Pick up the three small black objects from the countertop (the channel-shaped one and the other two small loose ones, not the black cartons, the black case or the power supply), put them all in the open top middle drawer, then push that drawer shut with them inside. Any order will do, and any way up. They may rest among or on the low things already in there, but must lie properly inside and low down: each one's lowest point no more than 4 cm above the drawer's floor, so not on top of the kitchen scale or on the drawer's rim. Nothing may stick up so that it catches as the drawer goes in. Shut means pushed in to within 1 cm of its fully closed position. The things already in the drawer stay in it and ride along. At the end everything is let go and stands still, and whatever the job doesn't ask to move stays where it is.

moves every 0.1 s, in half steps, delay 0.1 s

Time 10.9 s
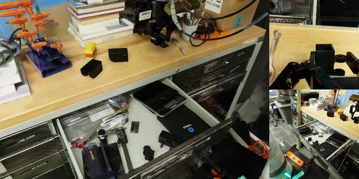C539 R525603449500600499416499446057e559506338

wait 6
R509504478
R516506453
R527512425
R533512403
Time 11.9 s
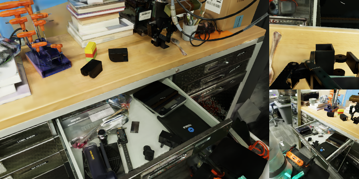C539 R527605446501600498416500446057e560505336

R535510391
R528504410505500504490
R527508407507500505490
R528516406507500505490
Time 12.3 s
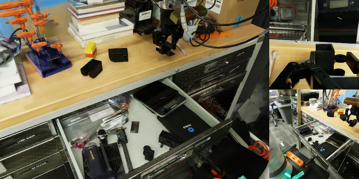C539 R531607434502600497415500447057e566501328

R529526396507500505490
R522520414505500504490
R523524412505498504490
R523530412507498505490
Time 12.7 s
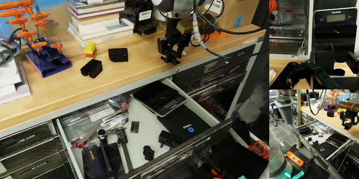C539 R535611423503600497415501447057e571498321

R525538407507498505490
R519530422507500505490
R518532419506500507490
R520536420506500507490
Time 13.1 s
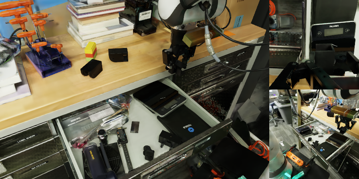C539 R539616413502600497415500447057e575497315

R523544412507498505490
R521534429507498505490
R522534425507500505490
R525536424507500505490
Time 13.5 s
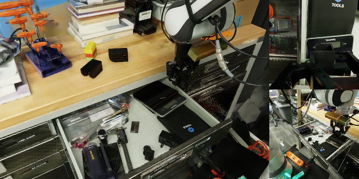C539 R541622405502600497416500446057e578496311

R528544415507500505490
R523534429507500505490
R523536429507500505490
R523538428507500505490
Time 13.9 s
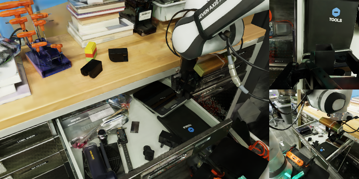C539 R545629394502600497415500447057e582496307

R526546420507500505490
R520534437507500505490
R514548452507500503490
R508562467507500503490
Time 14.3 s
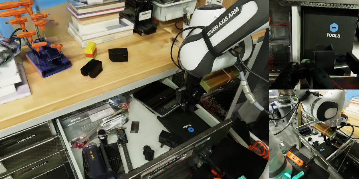C539 R548635387501600497415500447057e583496305

R507554477506500502490
R506556483
R505556493
R503556497
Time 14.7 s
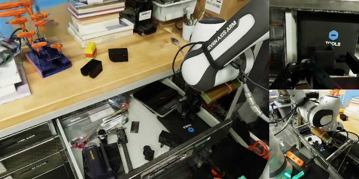C539 R548643384501600499416501446057e580496310

R503558497
R500544496
R498530495
R498516495502498505514
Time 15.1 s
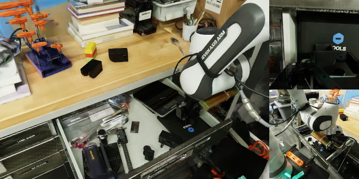C539 R549649384502600499415501447057e576496314

R497506497502498505512
R497502497502498505512
R497502497502498505506
R498504495
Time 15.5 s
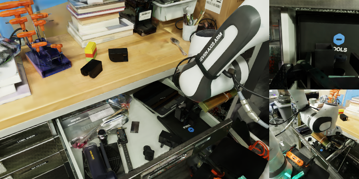C539 R549649385501600500415501447069e575497315

R498504493
R500502494
R500500496
hold
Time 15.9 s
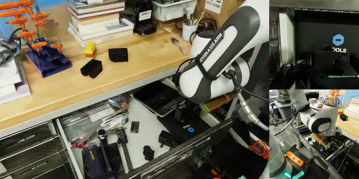C539 R549650384500600500416500446069e576497315

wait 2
R500474500
R500450500
R501410498
R504376495
R506372496
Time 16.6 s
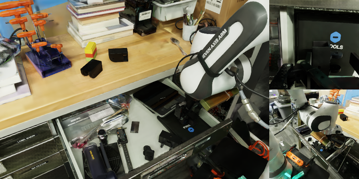C539 R547643384499600499416499445069e580496309

R510384497
R515422495502504494500
R519454496501504492500
R520478497499504491500
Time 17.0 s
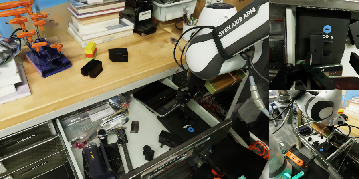C539 R546629384496600501417497445069e588496297

R521492495498506489500
R520496497498506489500
R520496497498504489500
R515494499499504491500
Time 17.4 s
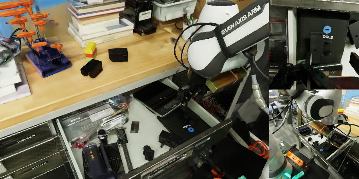C539 R547629384498600500416498445069e589497295

R510494502
R503492503
R501494503
R499496502
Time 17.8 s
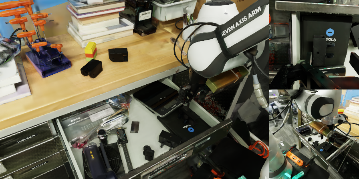C539 R548629384501600500415500447069e589497295

hold
hold
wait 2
R484488515500492500500
R470476529500484500500
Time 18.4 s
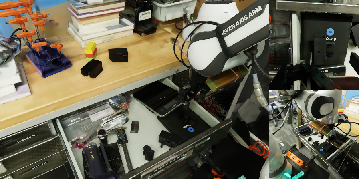C539 R548628384501600500415501447069e589497295

R443454553499470502500
R423440571499458502500
R409434587497450501500
R400436593496448500500
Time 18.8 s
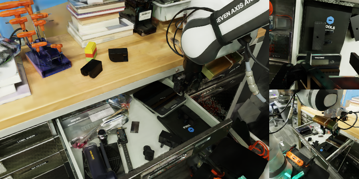C539 R541618392501600503425503434069e588496297

R404450590493452502500
R410466583491456501500
R417476577491460501500
R440492556493472502500
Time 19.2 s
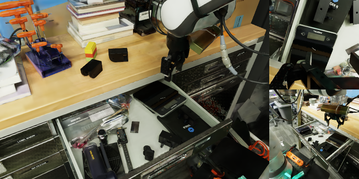C539 R529608403501600503441503419069e582496305

R439496558493472502500
R437494559493470502500
R427490568493466502500
R441496554494474504500
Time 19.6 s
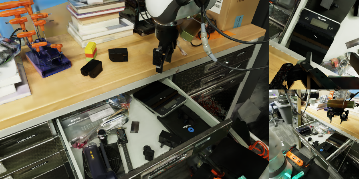C539 R522605411502600502452503412069e576496312

R435500559494472504516
R431504562495470502516
R423500571495466502513
R436504557495474502505
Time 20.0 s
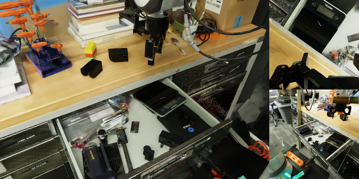C539 R514603418502600502464503407085e569498318

R432508560495472502500
R428510565495470502500
R418508574494466504500
R433512558494472504500
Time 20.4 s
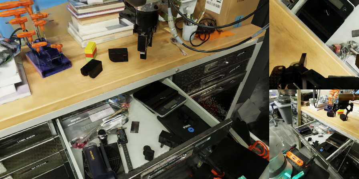C539 R507601426502600502475502403085e562500325

R428514560495472502500
R424514565495470502500
R415510572497466503500
R430512559496472505500
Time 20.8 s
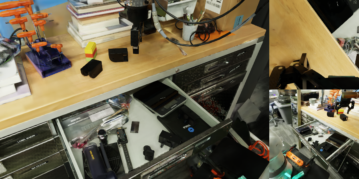C539 R498600434502600502488502401085e555504331

R432514560496472505500
R437514557494474504500
R437512557496474505500
R439514554496476505500
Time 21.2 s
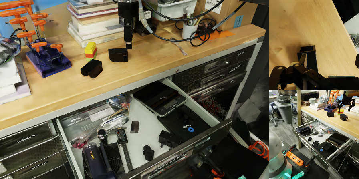C539 R491599442502600502500502400085e549510338

R444516547496478505500
R455516534496484505500
R461516530496486505500
R465516525496486505500
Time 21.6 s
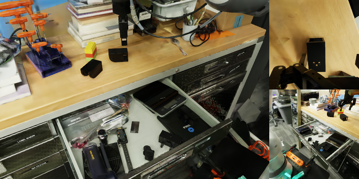C539 R487599446503600502505502400085e546513342

R464514522495486507500
R464516522495486507500
R464516522495486507500
R464516522496486505500
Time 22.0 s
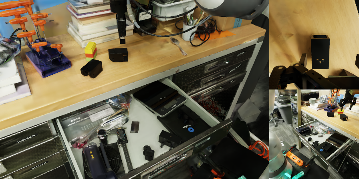C539 R485599448503600501509501400085e544516344

R467518519496488505500
R471518515497490507500
R475518510497492507500
R478518507497492507500
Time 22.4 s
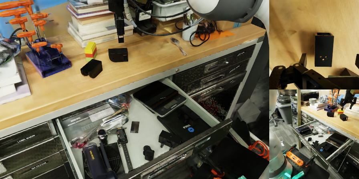C539 R484599450503600501511501401085e543518346

R478516507497494507500
R477518504497494507500
R481516505498494506500
R487512506
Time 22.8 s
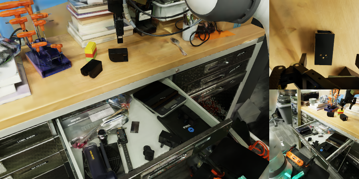C539 R482600449501600500513500401085e542519347

R491506507
R496502505
R499498504
hold
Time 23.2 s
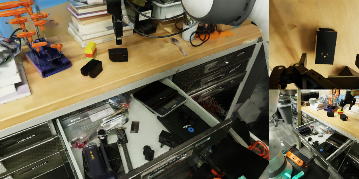C539 R481601450500600500515500401085e541520348

hold
hold
hold
hold
hold
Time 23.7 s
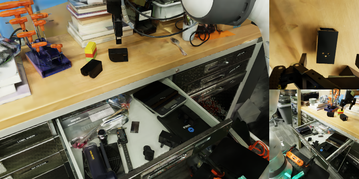C539 R481601451500600500514500401085e541520348

hold
R501520498500504500500
R500538500500506500500
R500558500498508499500
R498572499498510499500
R497572501499508497500
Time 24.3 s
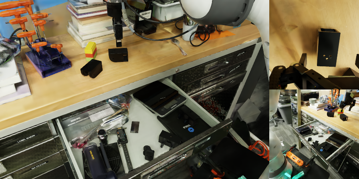C539 R481607451500600500514500401085e541521348

R498570499501508498500
R498560499500506500500
R499552497500506500500
R500532496500506500460
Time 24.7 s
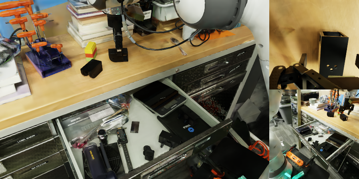C539 R481617451500600500513500401083e539523350

R500516496500506500460
R500506496500506500460
R499502497500506500460
R500502496500506500460
